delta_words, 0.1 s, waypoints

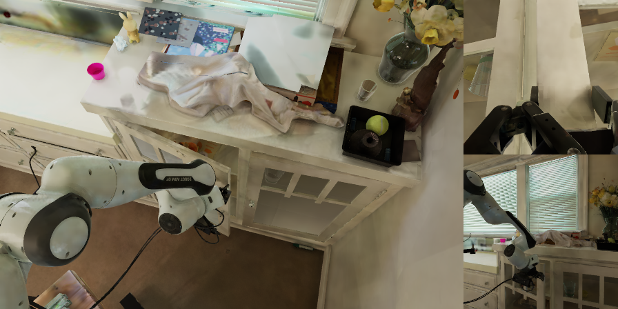R -46 1088 428, 35 70 62, -87 1 49, 59. Camera 887, 0 89 45, 100 0 0

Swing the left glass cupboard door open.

R left 11 up 4 near 19 cw 1 tipleft 1 close 40
